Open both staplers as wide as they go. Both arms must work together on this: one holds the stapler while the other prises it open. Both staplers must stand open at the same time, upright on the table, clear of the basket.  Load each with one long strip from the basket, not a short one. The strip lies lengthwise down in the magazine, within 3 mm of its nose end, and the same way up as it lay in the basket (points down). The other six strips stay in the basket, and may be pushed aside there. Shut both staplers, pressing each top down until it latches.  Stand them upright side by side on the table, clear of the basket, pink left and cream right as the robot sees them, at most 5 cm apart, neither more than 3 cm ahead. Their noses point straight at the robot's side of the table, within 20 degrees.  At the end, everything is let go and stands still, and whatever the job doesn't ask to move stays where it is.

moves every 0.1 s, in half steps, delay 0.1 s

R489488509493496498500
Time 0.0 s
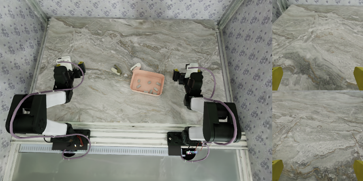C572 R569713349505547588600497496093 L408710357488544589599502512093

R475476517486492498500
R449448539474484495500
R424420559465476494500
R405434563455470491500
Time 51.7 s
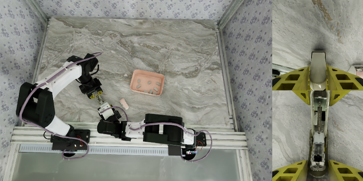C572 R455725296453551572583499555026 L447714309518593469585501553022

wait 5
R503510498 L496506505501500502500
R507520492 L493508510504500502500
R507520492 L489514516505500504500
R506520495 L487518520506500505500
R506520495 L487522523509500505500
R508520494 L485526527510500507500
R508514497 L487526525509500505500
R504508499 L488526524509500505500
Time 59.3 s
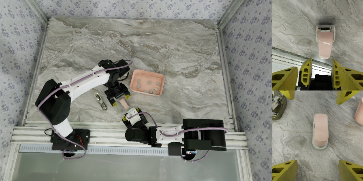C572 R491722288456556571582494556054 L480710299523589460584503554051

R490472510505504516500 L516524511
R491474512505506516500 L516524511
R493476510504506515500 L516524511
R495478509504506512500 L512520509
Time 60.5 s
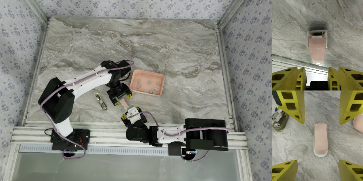C572 R489718290453551572584499555054 L482713300524589461584501554051

R494510512 L505512491497498500500
R490518523 L511522484496496498500
R489520521 L511522484496496498500
R484528515499492496500 L513520490498496497500
R479526509499488496500 L515514496499494496500
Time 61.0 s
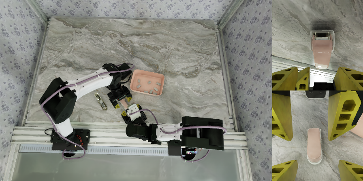C572 R489719294456549575586500551054 L483717297524588459584502554051

R478526507496488495500 L513514497499496496500
R478524504496488495500 L510514497
R479518499496488495500 L510510500
R477518500498488497493 L508510501
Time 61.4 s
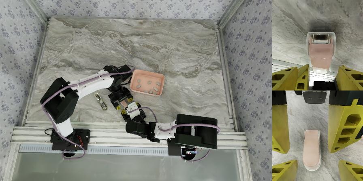C572 R488721297455549575586499552054 L484719296526587458583502555051

R476518501496490498493 L507510500
R475520504496490498500 L504514499
R476514501496490498500 L504510499
R473510498497490500500 L504506502
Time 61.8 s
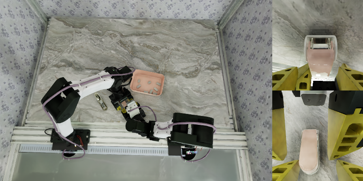C572 R488723298456550574585498552047 L484721296526587458583502555051

R474508492497490500500 L505502504
R475508494496490498500 L504500502
R477508493496490498500 L504500502
R477506493496490498500 L504498502
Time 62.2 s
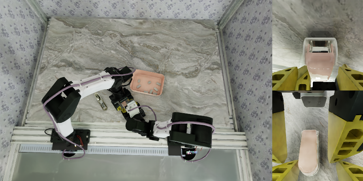C572 R488723298455550574585498552047 L485721296526587458583502555052

R477506493497492500500 L504498502
R480506493497492500500 L504498502
R484502495497494500500 L508494501
R488498494498494501500 L512490503498498494500
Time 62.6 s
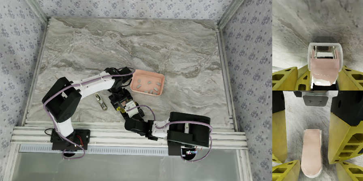C572 R487724298455551574584497554047 L483723296524588459583503555052

R488498494 L514490502500498493500
R491496495 L514488502500498493500
R492496496 L514490502500498493500
R493496498 L514490502500498493500
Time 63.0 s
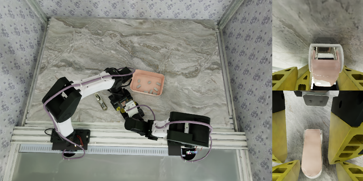C572 R486724299455551573584497554047 L483723296523588459583504556052

R493496498 L514490502500498493500
R493496498 L514490502500498493500
R493496498 L514490502500498493500
R493496498 L514490502500498493500
R493496498 L514490502500498493500
R493496498 L514490502500498493500
R493496498 L514490502500498493500
R493496498 L513490500500498493500
R493496498500498503460 L514490502500498493468
R493496498500498503460 L514490502500498493468
R492494499500498503471 L511490501500500493483
R498494504501502502475 L504498495499504498495
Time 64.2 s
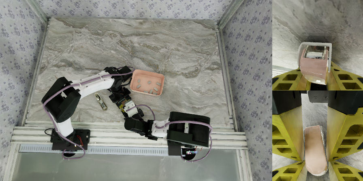C572 R486725298454552572583498555027 L484722297526588460581503558026

R498494504503502500475 L504498495500504497495
R497494502501500502475 L504498495500504497495
R497494502 L504498495500504497505
R497494502 L504498495
R498494501 L504498495
R497494502 L502498496
R497494502 L502498496
R498494501 L502498496
R497494500 L502498496
R497494500 L502498496
R497494500 L502498496
R498494501 L502498496
R497494502 L502498496
R497494502 L502498496
R497494500 L502498496
R496494501 L502498496499504498490
R496494501 L502498496
R497494502 L502498496
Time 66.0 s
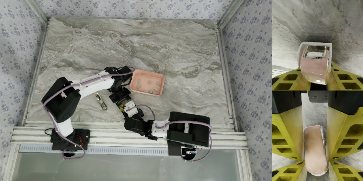C572 R486725298454552572583498555027 L485722297526588460581502558025

R496494501 L502498496
R497494500 L502498496
R497494500 L502498496
R496494501 L502498496
R497494502 L502498496
R497494502 L502498496
R496494501 L502498496
R497494500 L502498496
R496494501 L502498496
R496494501 L502498496
R496494501 L502498496
R496494501 L502498496
R496494501 L502498496
R496494501 L502498496
R496494501 L502498496
R501510494 L502480493494502495490
R506526488 L505464491487502490490
R507526490 L502452493487502490504
R509526488 L502442493488502491500
R512526486 L502438496492502493500
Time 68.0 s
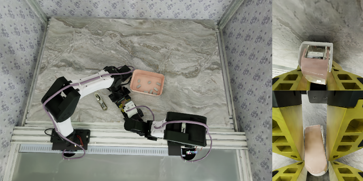C572 R485724298454549574584499554027 L484721297526587459582502557025

R515528486496498495490 L501438502496500495500
R518534484494496492490 L498440507499498496500
R518538481493494490490 L496440511502498499500
R520542480491494489490 L492442519504496499500
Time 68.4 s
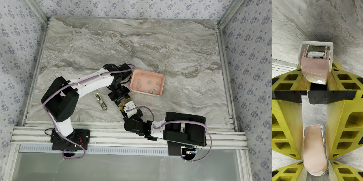C572 R484722299453545576585501552027 L483718298524587458583503555025

R521546479492494486490 L488446527508496501500
R523550477489492483490 L481454535512494503500
R524552476488492481490 L477460543514494505500
R526552478488492481490 L472468555518492507500
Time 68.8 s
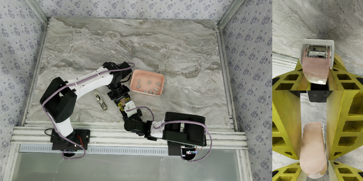C572 R483721300452543577586503552027 L483714298524587457584503553024

R526552478490492480490 L463474564520492510500
R526550478490492480490 L459480572524492512500
R527550479490492477490 L454484581527490515500
R529550478490492477490 L447494592531490517500
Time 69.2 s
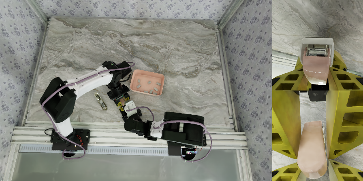C572 R483721300451542577586506551027 L483713298524586456585503552023

R529552478490490475490 L441502601534490522500
R529552478490490475490 L438510606537490522500
R530552477492490473490 L434518611541488527500
R530552477492490473490 L434520611541488527500
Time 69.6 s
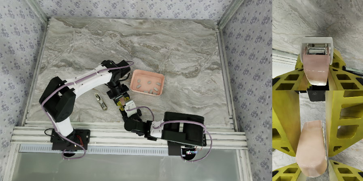C572 R483721300451542577586507551027 L483712298526585454586501552023

R527546479492490473490 L430524612540488529500
R527540482492490473490 L427528615542488531500
R527538482492490473490 L427530615543488533500
R525532483492490473490 L427530615543486533500
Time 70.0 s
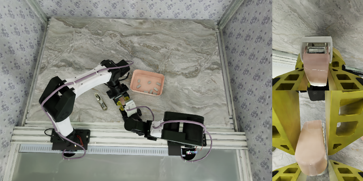C572 R483721300451542576586508551027 L482712299527585454586500551023

R523528484494490472490 L428532613543486533500
R522522486494490472490 L428532613543488533500
R521518489495492474490 L428534613544488534500
R522518486496492475490 L427534612544488534500
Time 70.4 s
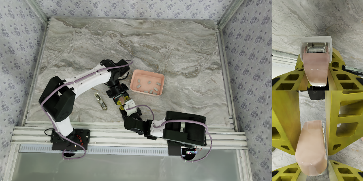C572 R483721300451544576586507551027 L482712299527585455586500552023

R521520484497492477490 L427534612544488534500
R519520485496492478490 L427534609542488535500
R519520485497492480490 L426532610542488535500
R519520485497492480490 L427532609542488535500
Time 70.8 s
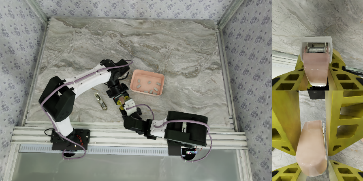C572 R483721301452545575586506551027 L482712299528585455585500552023

R519520485497492480490 L427532609542488535500
R521520484497492480490 L427532609542488535500
R519520485497492480490 L427532609541488534500
R519520485497492480490 L427532609541488534500
R519520485497492480490 L427532609542488535500
R521520484497492480490 L427532609542488535500
R521520484497492480490 L427532609541488534500
R521520484497492480490 L427532609541488534500
R500500500500500500490 L500500500500500500500
hold
L495504506
L493504510
L494504512
L494504512
R513512490499496488490 L494504512504498502530
R524524482497492477490 L494504512502498503530
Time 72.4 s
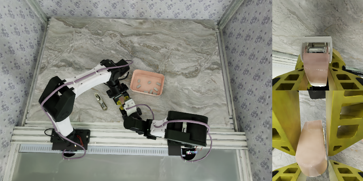C572 R483722300451547574585505553027 L483712299529584455586498551035

R524518489500494480490 L488506514505496506517
R525500506504504489490 L479508516504496512500
R528496514505510494490 L476500511504496515500
R528496514504510495490 L476488508503496513500
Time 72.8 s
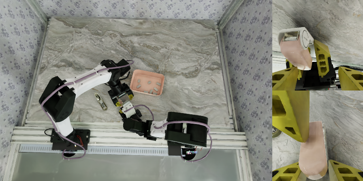C572 R482724296449551569581501559027 L485712299532583455586495551052

R529496515504512495490 L478468507503496513500
R529496515505512496490 L475454504501496514500
R528496516505512496490 L472456499499496516500
R522496516506512498514 L470458493498496517500
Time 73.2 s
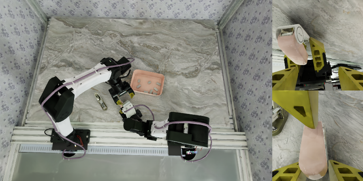C572 R483724296449552569580500559027 L487707301533584457586492550052

R519498515504512499506 L467462487498496517500
R515496513504510499500 L469466486498496517500
R505490514505508504500 L470474488498496517500
R502490509504506502516 L471476489498496517500
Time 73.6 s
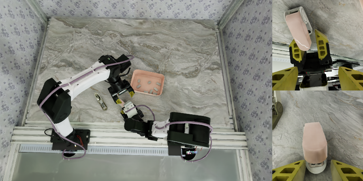C572 R485725296452553570582497558032 L486702301533584457586492550052

R499490508502504503516 L473478491498496517500
R494492505501502504509 L474476490498496517500
R491492502499500506500 L473476488498496517500
R491492502499500506500 L475474487498496517500
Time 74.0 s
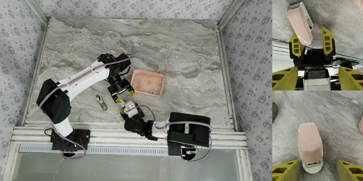C572 R486725297454552572583496556048 L487700301533584456586492550052

R490492500499500506500 L473478485498496517500
R490492500499498506507 L475484487499496516500
R490492500499498506507 L473488488499496516500
R490492500 L474492490498496517500
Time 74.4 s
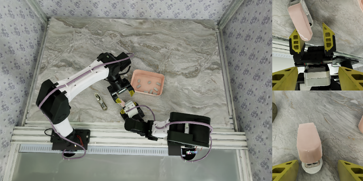C572 R487725298455552572583496555054 L487698300533584456586492550052

R490494497 L474494490498496517500
R490494497 L474494490498496517500
R490494497 L478494491498496514500
R490494497 L485494494500498510500
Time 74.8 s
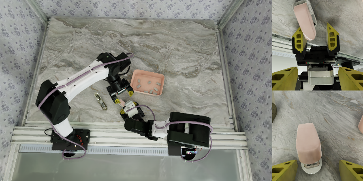C572 R486725297454553572583496556054 L485698299529585456586497552052

R493494500 L490496497
R496494501 L496500498
R496494501
hold
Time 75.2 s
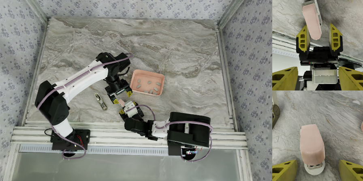C572 R486724297453552571583498556054 L483697299527586456585499552052

hold
hold
L497506500501486502500
L493510500504474505500
L491532502505472506500
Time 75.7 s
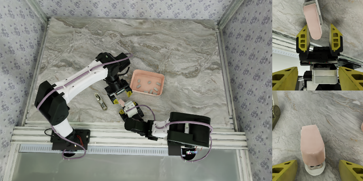C572 R485724297453552571583498556054 L482697298528586457583501556052

L496550508505476504500
L504562515507480502500
L508560517507484500500
L512550519509486498500
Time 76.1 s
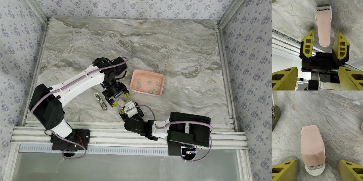C572 R485724297453552571583498556054 L480702297528587460577505563052

L512538519509490495500
L512532516509492495500
L510532513506494495500
L509530511506496495500
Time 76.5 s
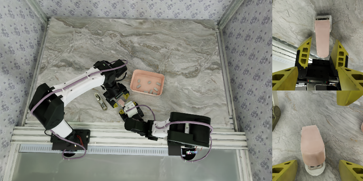C572 R485724297453552571583498556054 L481707298529588463574504568052

L506532511506496495500
L506530511506496498500
L506524511506496498500
L507518510505498496500
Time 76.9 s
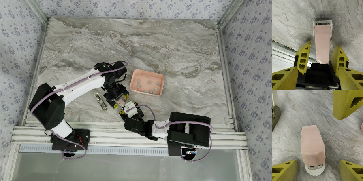C572 R485724297453552571583498556054 L481709298530588464572504569052

L506518508
L505518506
L504516505
L504516505
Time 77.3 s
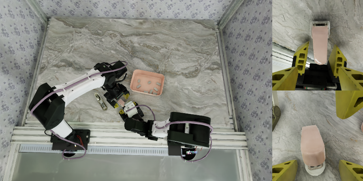C572 R485724297453552571583498556054 L481710298530589465572503569052

L504514505
L504508505
L502506503
L501504502
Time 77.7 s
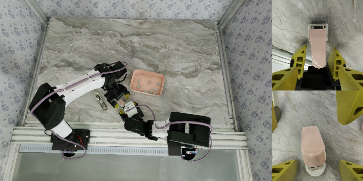C572 R485724297453552571583498556054 L481711299532589466572501569052

hold
hold
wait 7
R494500499500482500500 L502518496491496495500
R490498500501462502500 L505534491482492486500
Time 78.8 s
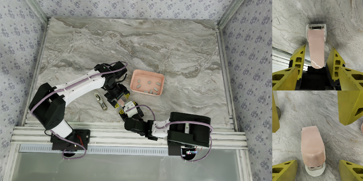C572 R485724298452552571582497557054 L482711299532589466572500569052

R490498497500464503500 L509542488483494485500
R493504488498472501500 L514536495489494486500
R489504479498478501500 L518514504496498488500
R493506480497484502500 L518502507499498488500
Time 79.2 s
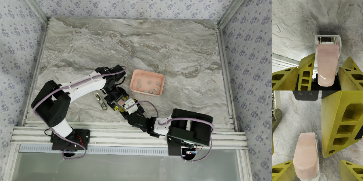C572 R485723300446551567576497564054 L481718296535585461571504570052

R497508482496488501500 L514498505498498491500
R501508484496490501500 L511496504500498493500
R503508488496494501500 L510496503498498494500
R504506492 L508496501498498494500
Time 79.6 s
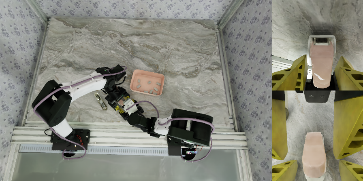C572 R484724298443551564574498568054 L482718297536585461571502571052

R499502496 L506498501
R499500498 L504498502
hold
hold
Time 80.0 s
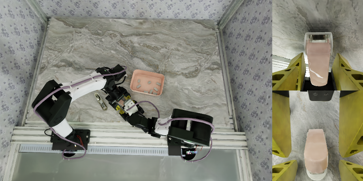C572 R484724298442551563573498568054 L483718297538584461571501571052

hold
hold
hold
R502502499500500500460 L499502498498500501469
R502502499500500500460 L499502498498500501469
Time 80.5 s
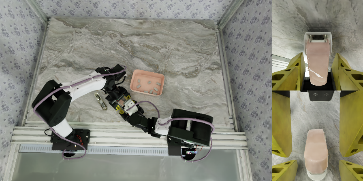C572 R484723298442551563573499568035 L483718297539583461570501571037

R502502499500500500466 L499500498498500501484
R504500502500502500475
R502502503500502500475
R502502503500502500475
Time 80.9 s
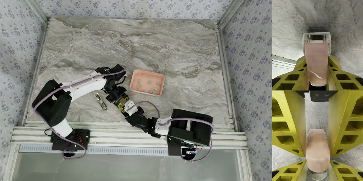C572 R484723298441551563573499569026 L483718297539583461570501571022

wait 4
R509518495 L502484493
R514534489 L509466488502500503500
R513532490 L502462493505500506500
R514532492500500493490 L496458501508502507500
R514534492496498488490 L490458507510502507500
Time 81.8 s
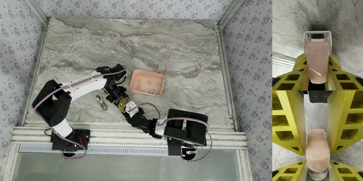C572 R484723297439546565573502568026 L483716297538584460569503572022

R514534492496498485490 L486458511513502507500
R514534492496498485490 L481460517516504508500
R515534493496498485490 L477462520517504509500
R515534493495498484490 L473464524517504509500
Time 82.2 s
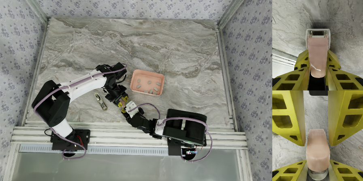C572 R484723297439545565573502568026 L482714298534586462569505572022

R515534493495498484490 L471468528519504508500
R517532492495498484490 L470470533520504507500
R514530492495498486490 L471472535522506506500
R514530492495498486490 L471476538524506504500
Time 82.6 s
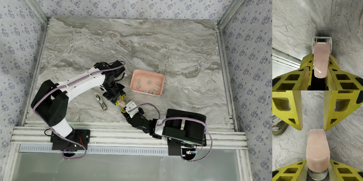C572 R484723297439545565573502568026 L478714301529589464568508573022

R514530492495498486490 L471480538524508504500
R514530492495498486490 L471486540524508504500
R514530492495498486490 L471490540522508506500
R514530492495498486490 L472496539522508506500
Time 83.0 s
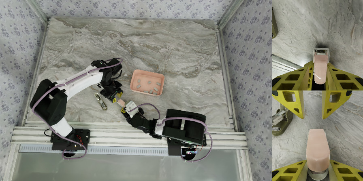C572 R484723297439545565573502568026 L473715305526591468568506573022

R515530493495498486490 L476500534522508506500
R515530493495498486490 L484498528519508505500
R512522496495498486490 L487502525518508504500
R510518497495498486490 L488504524518506504500
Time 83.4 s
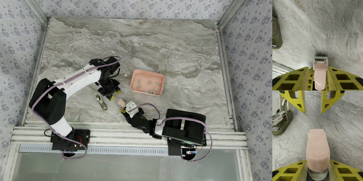C572 R484723297439545565573502568026 L470715308522593471568506573022

R510518497495498486490 L490504523517506502500
R507512500495498486490 L493504520514506502500
R504506499495498486490 L495502519514506499500
R503502500495498486490 L497502520514506499500
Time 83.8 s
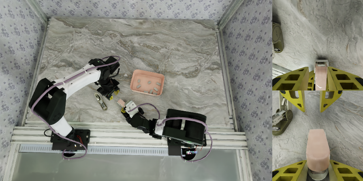C572 R484723297439546565574501568026 L469716308521594472568506573022

R501496502496496488490 L497504520514506499500
R500496500495496491490 L499502518514506499500
R498496501498498494490 L498502517513506500500
R498494501 L498502517513504500500
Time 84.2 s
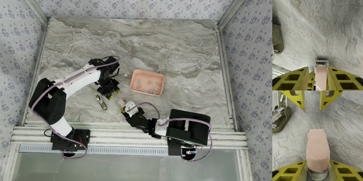C572 R484723297441549564573499568026 L469716309521594473569506573022

R497494502 L498502517513504500500
R497494502 L499500516512504499500
R497494502 L501496512509504498500
R497494502 L502494509506502498500
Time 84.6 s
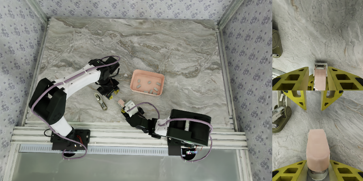C572 R484723297441550564573499568026 L469717310520595475570504572022

R497496502 L501494504
R497496502 L501494502
R497496502 L501492502
R497496502 L500494500
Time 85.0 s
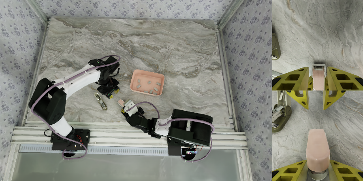C572 R484723297442551563573499568026 L469717311520595477570502571022

R498496501 L500496500
R498496501
R498496501
R498496501
R497496500 L500500497500500500530
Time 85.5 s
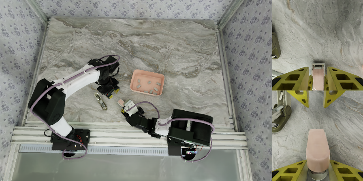C572 R484723297442551563573499568026 L469717311521595477570501571022

R497496500 L499500498500500500530
R497496500 L499500498500500500517
R497496500
R497496500
